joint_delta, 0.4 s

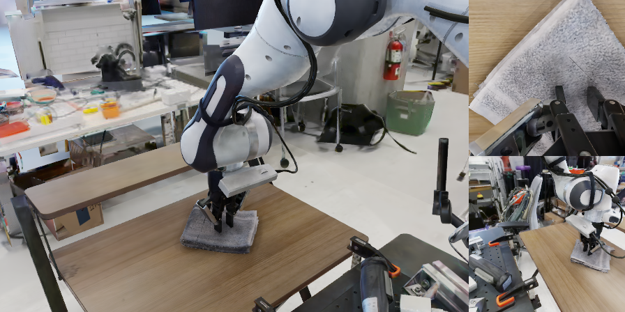R joints 7 55 -8 -95 12 150 -8, 662 -13 30, 1 0 -100, -1 100 0, 30. Camera -46 502 637, 71 -55 -43, -61 -79 0

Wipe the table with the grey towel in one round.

R567443503378505557558499
